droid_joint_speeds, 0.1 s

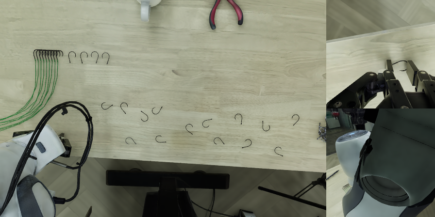R joints 36 40 -4 -125 8 165 39, 458 277 13, 0 1 -100, 24 97 0, 28. Camera 645 -10 751, -15 2 -99, 1 -100 -2

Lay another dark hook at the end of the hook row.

[-0.02, -0.04, 0.02, -0.05, 0.02, 0.04, -0.01, 1.00]
